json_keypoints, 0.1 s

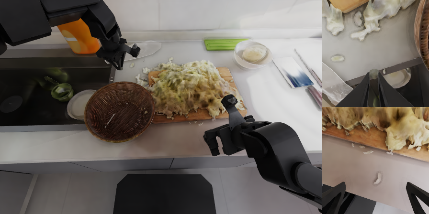R 369 -159 62, 41 15 -90, 35 -94 0, 99. L 637 191 75, -3 -5 -100, -94 34 1, 14. Base. Camera 219 25 483, 50 0 -87, 1 -100 0
{"right": {"points": [319.8, -176.9, 170.3, 348.5, -102.6, 62.6, 389.6, -214.5, 62.3]}, "left": {"points": [640.2, 197.1, 194.6, 621.0, 197.0, 74.9, 652.9, 185.4, 74.6]}, "base": [0.0, 0.0, 0.000]}

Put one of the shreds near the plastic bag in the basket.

{"right": {"points": [320.0, -177.1, 170.4, 348.8, -102.8, 62.6, 389.8, -214.8, 62.4]}, "left": {"points": [629.3, 202.0, 220.0, 613.3, 191.0, 100.7, 641.5, 184.9, 101.0]}, "base": [0.0, 0.0, 0.001]}
